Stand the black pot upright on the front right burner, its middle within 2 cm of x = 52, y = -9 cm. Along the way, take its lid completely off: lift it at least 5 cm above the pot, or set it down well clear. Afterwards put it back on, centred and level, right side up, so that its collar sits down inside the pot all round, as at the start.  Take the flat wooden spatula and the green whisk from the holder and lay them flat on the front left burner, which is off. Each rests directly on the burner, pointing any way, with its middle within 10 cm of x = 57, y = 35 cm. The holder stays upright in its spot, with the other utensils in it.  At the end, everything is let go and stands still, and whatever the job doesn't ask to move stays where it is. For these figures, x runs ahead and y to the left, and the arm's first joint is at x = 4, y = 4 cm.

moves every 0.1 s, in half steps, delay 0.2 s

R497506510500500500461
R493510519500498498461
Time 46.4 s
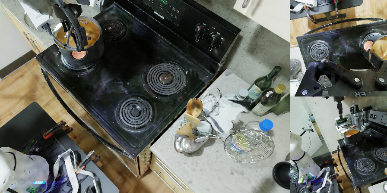C563 R442635364486599496444495583088e378564272

R485522544500496498463
R479534570503496496473
R480534568503498496483
R476538575503498496492
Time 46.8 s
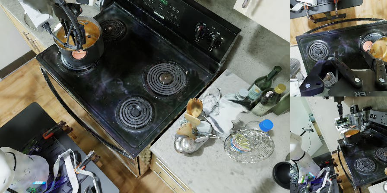C563 R441637366487599496443496582062e378564273

R476538579
R475540587503498496500
R474540593503498496500
R473540597503496496500
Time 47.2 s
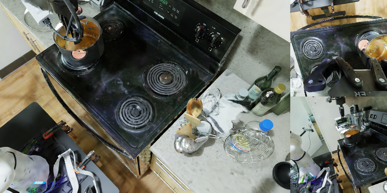C563 R437643376489599496440497580049e381564278

R477538600
R479536600503498496500
R480536602503498494500
R483536601501496494500
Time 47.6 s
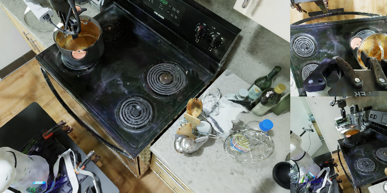C563 R432649388491600497438497578049e384564284

R483538601501496492500
R485538601501496492500
R485538601501496492500
R485538601501496492500
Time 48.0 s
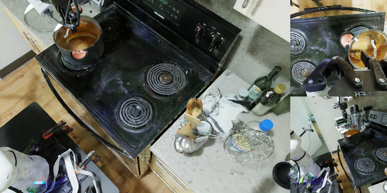C563 R427656401492600498436496576049e389565292

R484538603501496492500
R484538603501496492500
R484538603501496492500
R485534597501498494500
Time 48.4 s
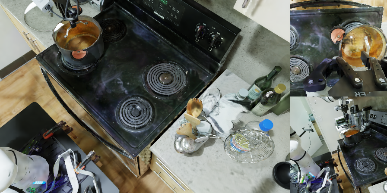C563 R423662413495600499433498574049e393568302

R489530587501498494500
R493524576
R497516562
R500512555503500494500
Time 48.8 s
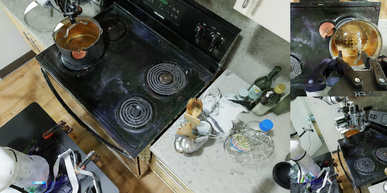C563 R420668424497600498431499572049e397572311

R501508547503500494500
R500506542
R500506538
R501504536
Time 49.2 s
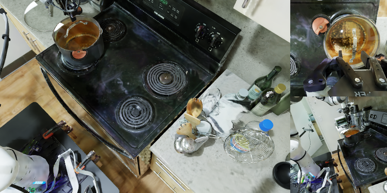C563 R419671430498600499430499572049e398574316

R501506536
R501506536503500494500
R501504531
R502500527
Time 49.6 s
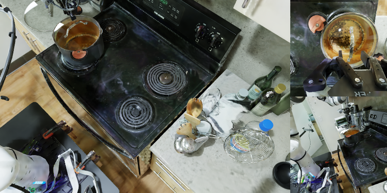C563 R418672432498600499430499571049e399576318

R505498521
R505496519
R506496517
R506496517
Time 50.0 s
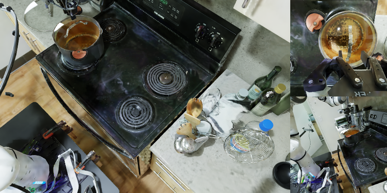C563 R417673434498600499430499571049e399577319

R504498515
R502500510
R501500506
hold
